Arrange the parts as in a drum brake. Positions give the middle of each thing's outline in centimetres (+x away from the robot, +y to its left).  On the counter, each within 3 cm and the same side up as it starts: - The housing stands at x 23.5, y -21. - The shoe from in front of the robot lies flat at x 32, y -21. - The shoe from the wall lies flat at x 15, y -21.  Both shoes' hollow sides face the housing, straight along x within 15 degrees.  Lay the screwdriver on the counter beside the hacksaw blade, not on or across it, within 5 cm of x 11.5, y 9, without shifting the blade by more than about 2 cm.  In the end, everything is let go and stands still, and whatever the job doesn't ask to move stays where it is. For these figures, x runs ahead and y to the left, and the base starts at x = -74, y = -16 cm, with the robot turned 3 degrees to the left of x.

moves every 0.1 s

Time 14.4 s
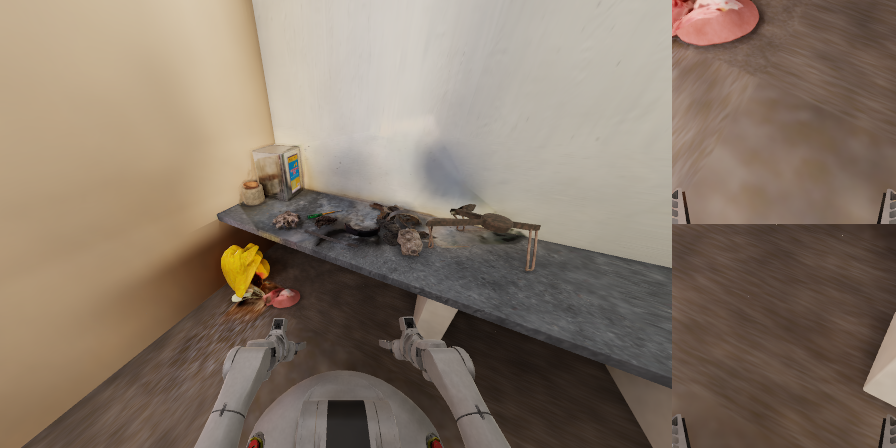C532 R562709352499585552600499504119e555607232 L453711351502587550600498500119e440607232 E500533

R501489496498495500460 B500500498 E497500
R502478491496491499460
R506460484493484498460
R508449479491478497482
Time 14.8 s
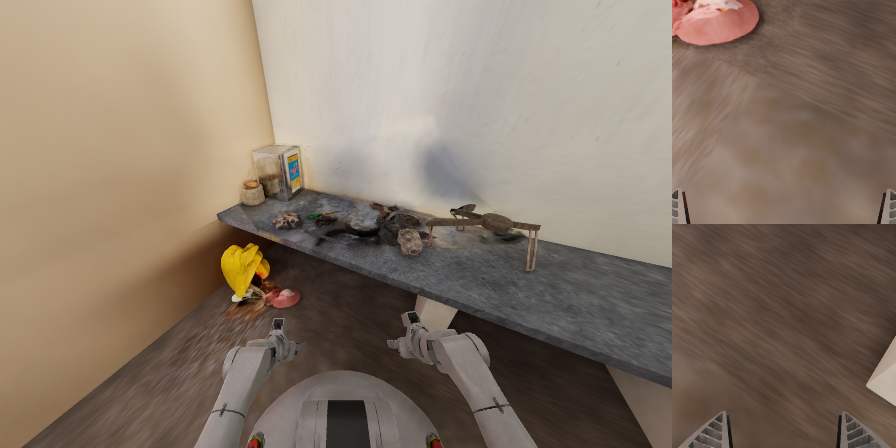C532 R562701349493588547599500516067e562607231 L453711351502587550600498500119e440607232 E500533

R513441478493474495489
R511461489495485495500
R512461487493485494500e609458544
R506448480490479493500e628430565
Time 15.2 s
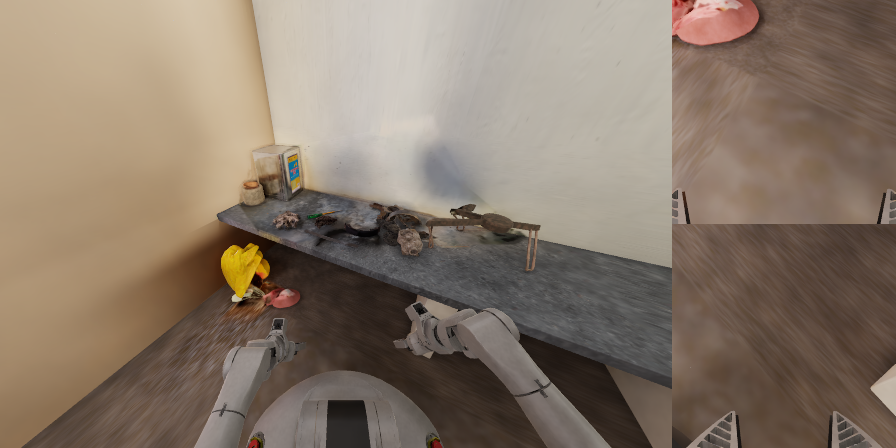C532 R561685343483591538591500541056e587603237 L453711350502587550600498500119e440607232 E500533

R521423473487471488500e645397583
R534404465486463484500e643368592
R548390459485458480500e630346594
R566381461486457476500e609330586
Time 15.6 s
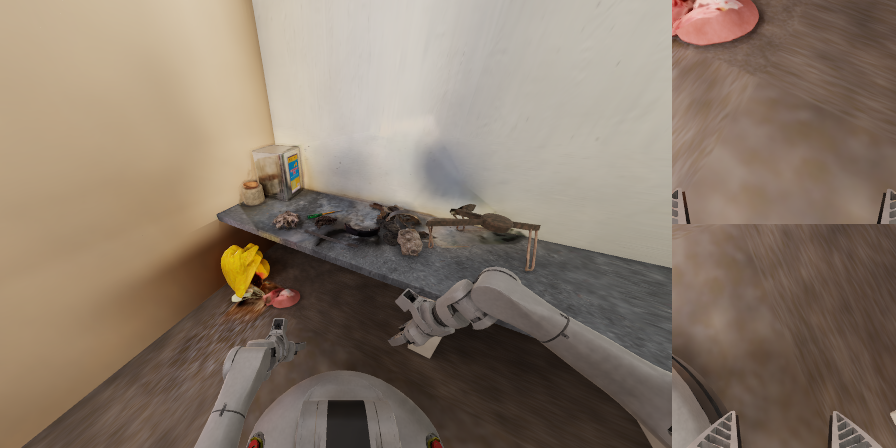C532 R554668338477594525571499570056e613586255 L453711350502587550600498500119e440607232 E500533

R583378470489459474500e581333563
R585376479491461476500e556355537
R584370485493460477500e543375513
R580370489494461479500e533395496
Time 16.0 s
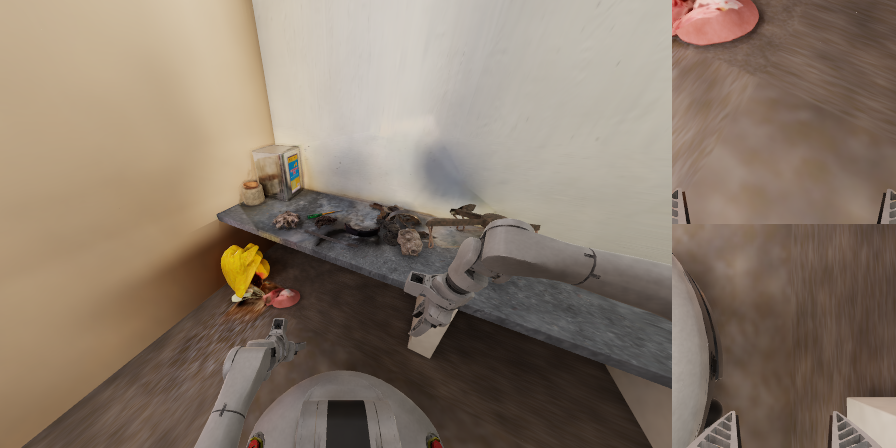C532 R565647338487598515541492591056e627558271 L453711350502587550600498500119e440607232 E500533

R571372490495461481500e526412485
R562386488496466483500e520423480
R555401488497470484500e514431478
R545421491498478487500e509448480
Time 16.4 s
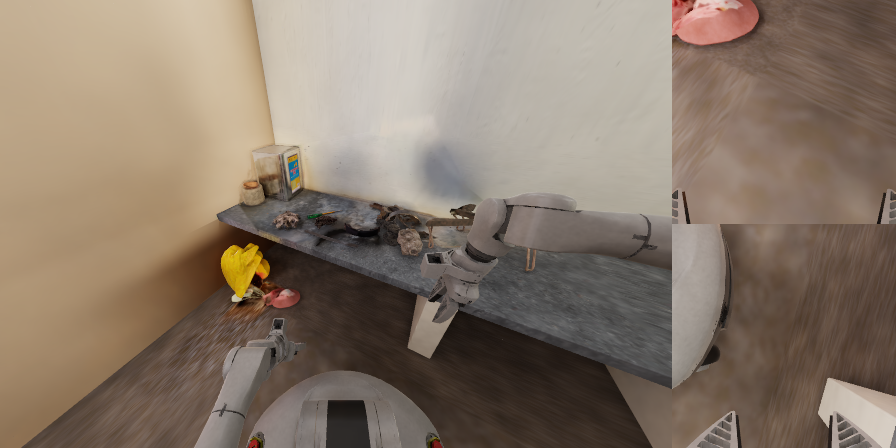C532 R575628336494599509516492598056e632541270 L453711350502587550600498500119e440607232 E500533

R535437494500484490500e506462483
R525451497501489493500e504474487
R514465504503494496500e502485492
R503478512504498499500
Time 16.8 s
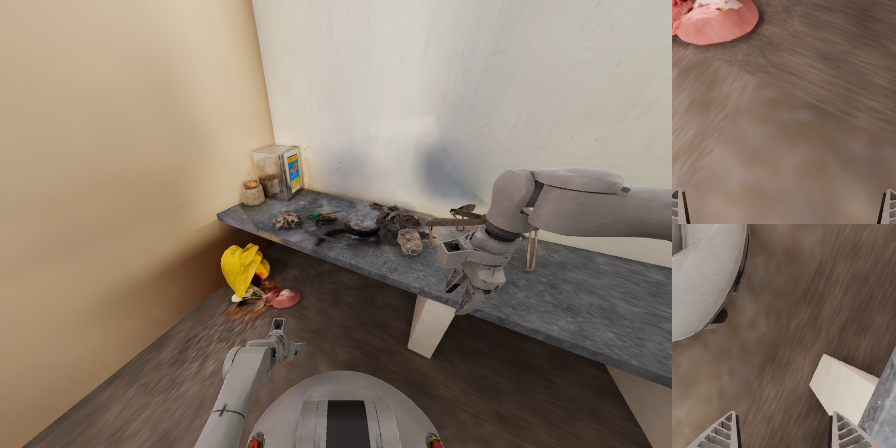C532 R582615335500600508504492600056e633533266 L453711350502587550600498500119e440607232 E500533

R500494505
R500498501
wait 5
B505501501
B510503501
B515504502
B518505502
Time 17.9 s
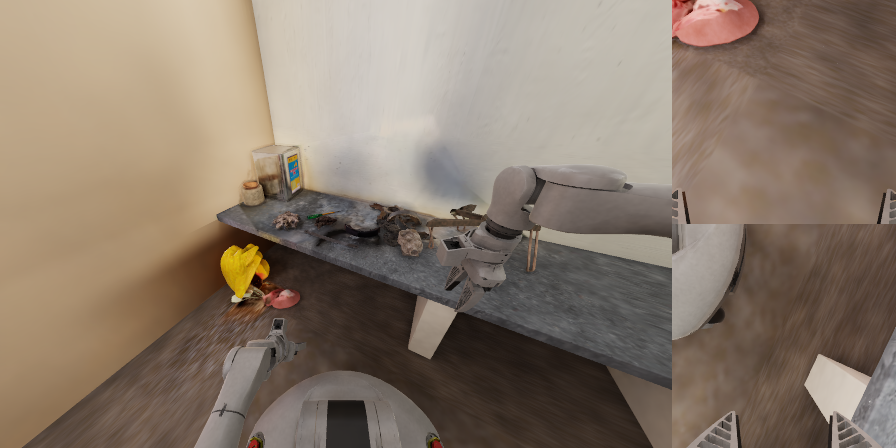C532 R582614336500600508504492600056e633533267 L453711351502587550600498500119e440607233 E500533

B520506502
B521506501
B521507501
B521507502
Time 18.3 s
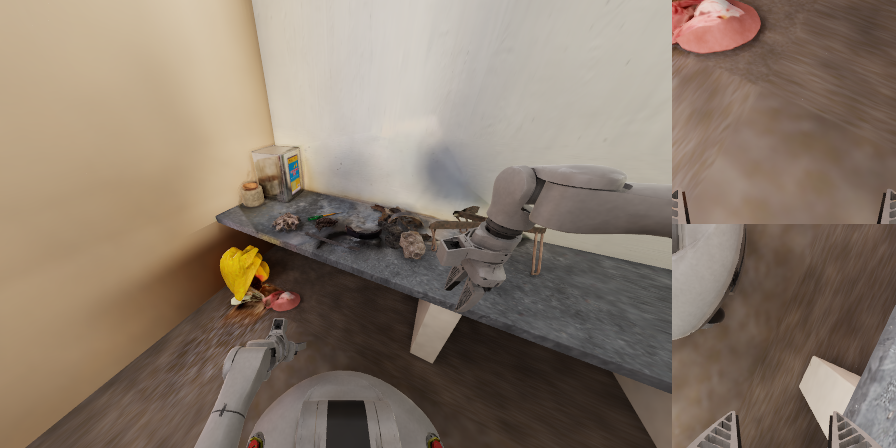C533 R582616337500600508502492600056e634534268 L452713350501587550600498501119e441608231 E500533

B521507502
B521507502
B521507502
B521507502
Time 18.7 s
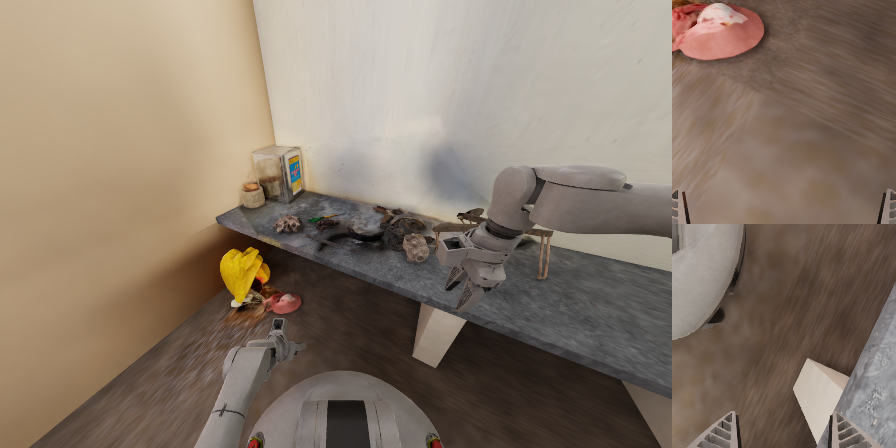C533 R581618335500600508504492600056e632536266 L452715350502587550600498500119e439611232 E500533

B521507502
B521507502
B521507502
B521507502
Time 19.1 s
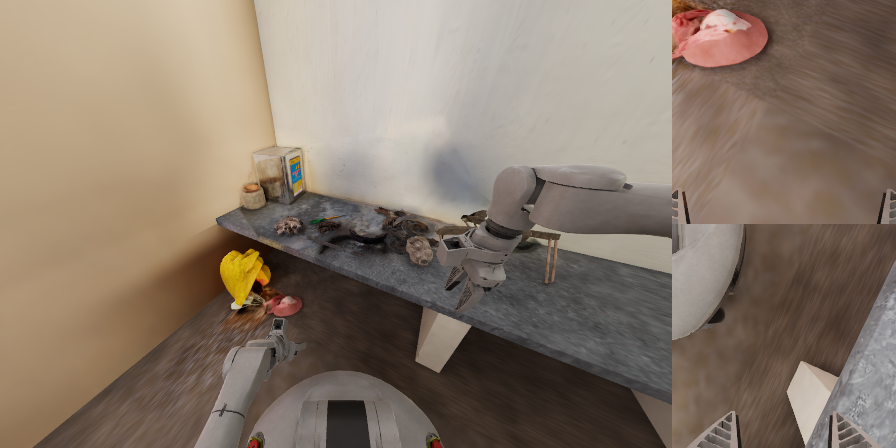C532 R579618335500600508505492600056e630536266 L450715351502587550600498499119e436610233 E500533

B521507502
B521507502
B522507502
B522507502
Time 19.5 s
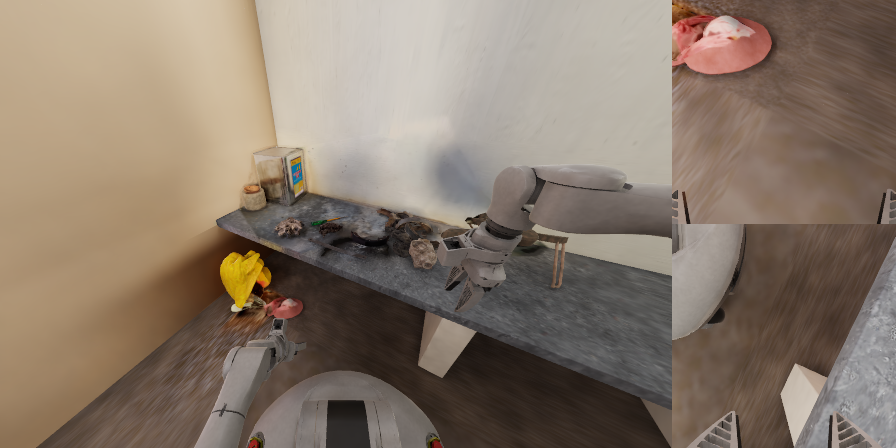C533 R583618336500600508504492600056e634536266 L454715351502587550600498500119e441611233 E500533

B522507502
B521507502
B521507502
B521507502
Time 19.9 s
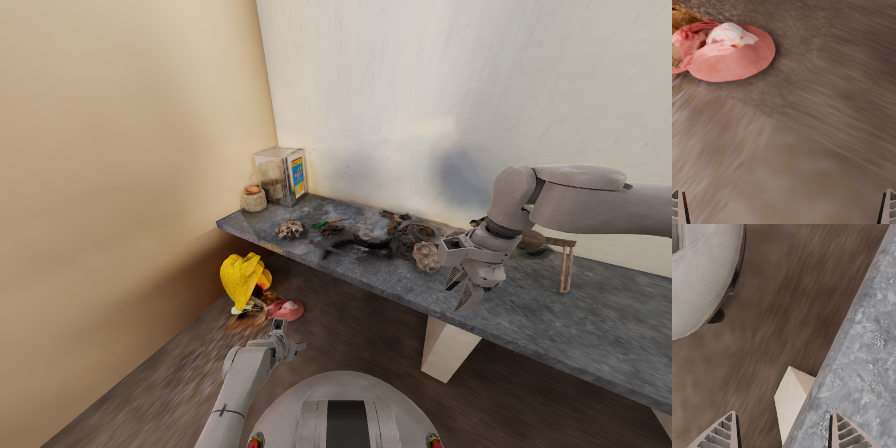C532 R582617335500600508504492600056e633535265 L452713350502587550600498500119e440609232 E500533

B521507502
B521507502
B521507502
B521507502
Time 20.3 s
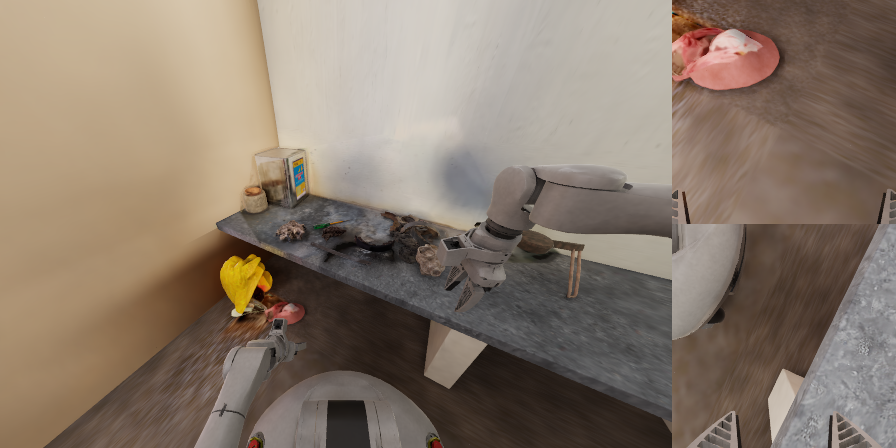C532 R582614334500600508505492600056e632533264 L453711350502587550600498499119e439607232 E500533

B521506502
B521506502
B521506502
B521507502
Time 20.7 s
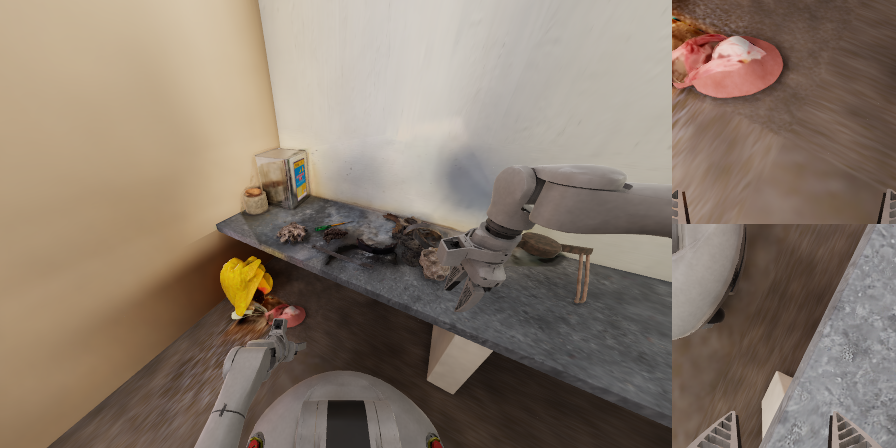C532 R581610333500600508504492600056e632528264 L452706349502587550600498499119e438602230 E500533

B521507502
B522507502
B522507502
B522507502
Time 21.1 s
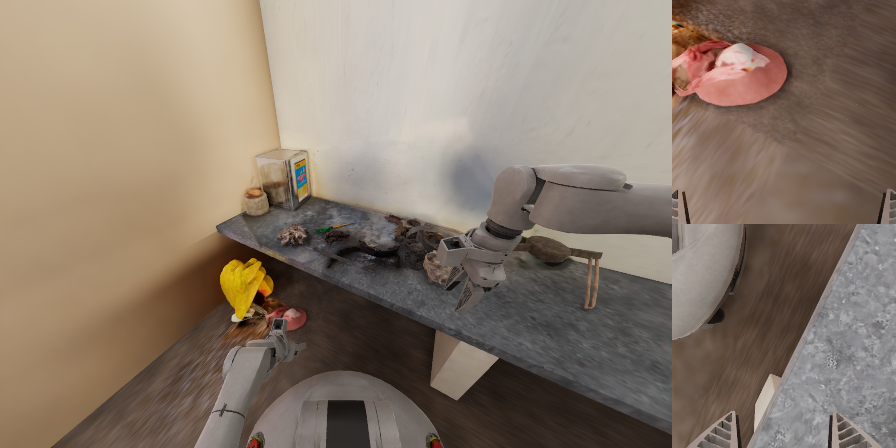C533 R582618335500600508505492600056e633536265 L453715351502587550600498499119e439610233 E500533

B521507502
B521507502
B521507502
B521507502
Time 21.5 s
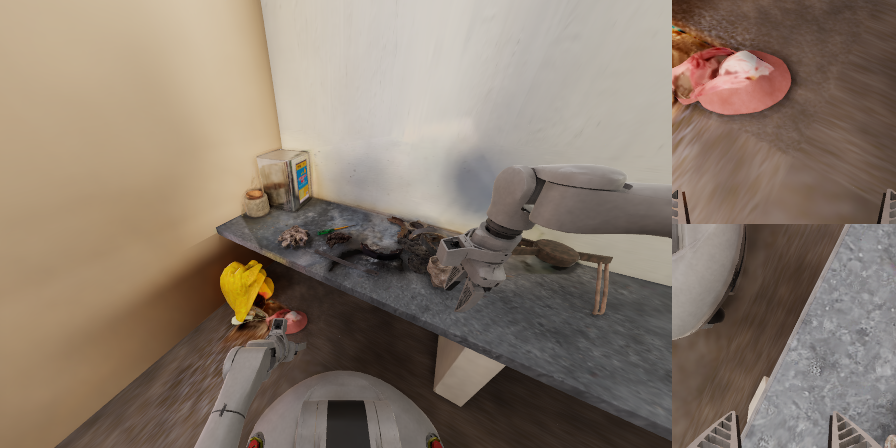C532 R583615335500600508504492600056e634534265 L454712349502587550600498500119e441608231 E500533

B521507502
B521507502
B521507502
B521507502
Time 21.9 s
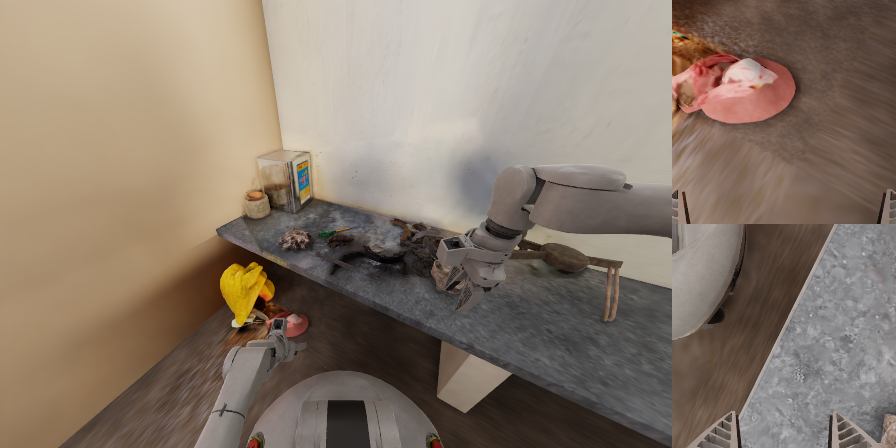C533 R582616334500600508505492600056e632534265 L452713350502587550600498499119e439608232 E500533

B521507502
B521507502
B521507502
B522507502
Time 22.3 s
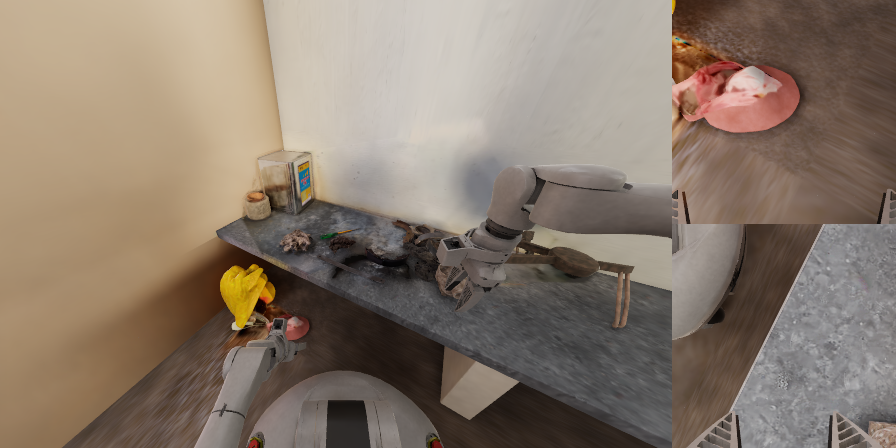C533 R582617335500600508505492600056e633535265 L453714352502587550600498499119e439609233 E500533

B522507502
B522507502
B521507502
B521507502
